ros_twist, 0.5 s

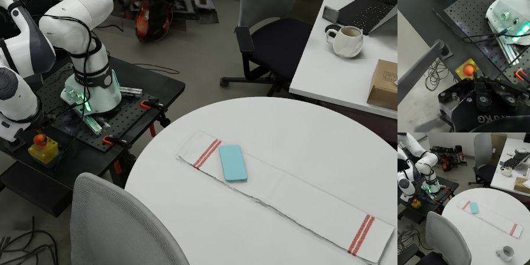R 18 -266 142, -38 30 -88, 65 76 -2, 0. Camera 860 -692 959, -38 58 -72, 85 52 -2

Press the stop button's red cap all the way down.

twist: {linear: {x: -0.030, y: 0.001, z: -0.023}, angular: {x: 0.01, y: -0.01, z: 0.00}}
gripper: {position: 0.000}
